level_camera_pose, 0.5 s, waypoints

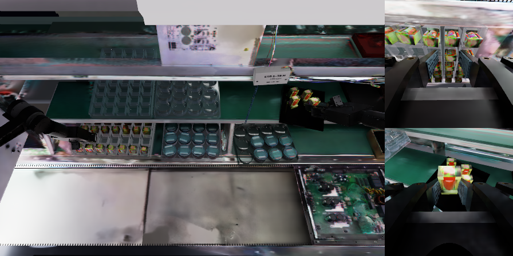R 459 747 568, -25 67 70, 94 0 34, 31. L -450 925 521, -1 93 37, -100 -1 -2, 41. Camera 1016, 0 85 53, 100 0 0
R615687392475567570594500534031 L388731380499593537400499498041

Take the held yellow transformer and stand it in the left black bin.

R614688393475567570594500534028 L386732380498593537400499497043
